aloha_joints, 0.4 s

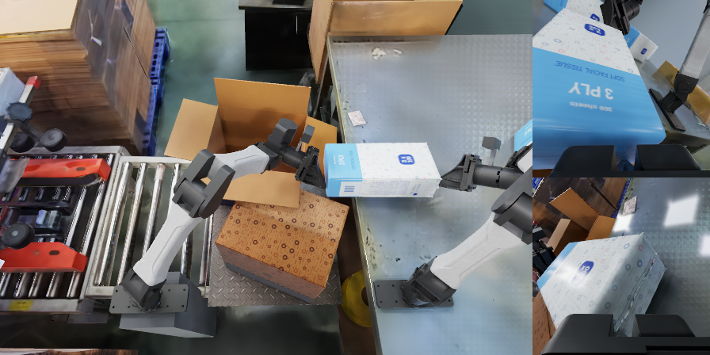R joints -44 112 77 -67 -58 -57, 291 -463 402, 51 69 -52, 31 -71 -63, 0. L joints -41 147 106 10 71 -7, 308 -134 365, -41 -90 -17, -78 24 58, 0. Camera -122 46 1212, 48 -1 -88, -2 -100 0
[-0.716, 2.560, 1.852, 0.177, 1.236, -0.129, 0.00, -0.775, 1.961, 1.336, -1.172, -1.004, -0.997, 0.00]

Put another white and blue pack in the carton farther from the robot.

[-0.750, 2.436, 1.851, 0.141, 1.303, -0.157, 0.00, -0.809, 1.883, 1.313, -1.442, -1.082, -0.927, 0.00]
